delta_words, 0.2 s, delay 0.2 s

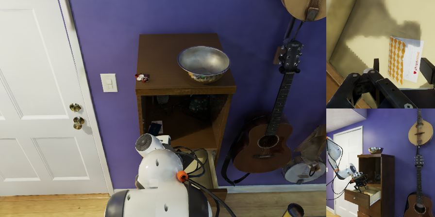R 64 1019 707, 38 88 29, -68 48 -55, 64. Camera 1199, 0 68 74, 100 0 0

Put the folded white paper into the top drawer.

R right 10 down 20 away 16 tipaway 1 cw 2 open 1
